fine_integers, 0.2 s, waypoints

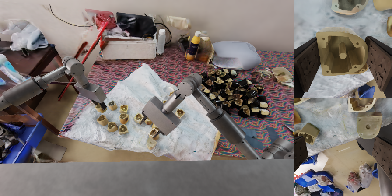R 359 -19 133, -7 40 -91, -67 -69 -25, 78. L 524 250 82, -10 -20 -97, -48 -85 22, 45. Base. Camera 87 -3 758, 59 -1 -81, -2 -100 0
35884,-1910,13292,-25878,9844,2991,7800,52416,25034,8187,28225,-7483,-631,4510,0,0,0

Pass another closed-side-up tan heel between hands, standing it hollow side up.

34694,-2465,12862,-26948,9807,2302,7800,52713,24945,6826,28327,-7502,-654,0,0,0,-10
